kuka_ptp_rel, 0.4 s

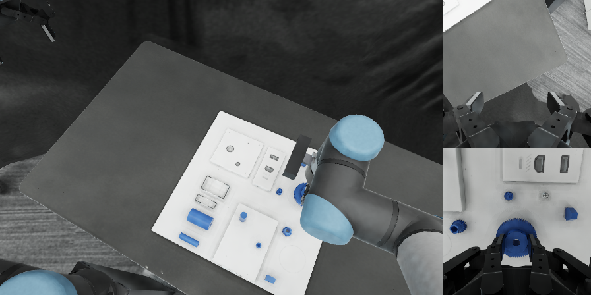R joints -178 -79 126 -137 -90 -88, 445 -101 61, 0 0 -100, 100 0 0, 31. L joints -167 -104 100 -86 -90 133, 351 469 363, -1 0 -100, -87 50 1, 85. Camera 154 -10 766, 39 19 -90, 44 -90 0

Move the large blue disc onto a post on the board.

R: PTP_REL {A1 0.00, A2 0.45, A3 0.15, A4 -0.61, A5 0.00, A6 0.00}
R: GRIP(0.0)
L: GRIP(84.5)
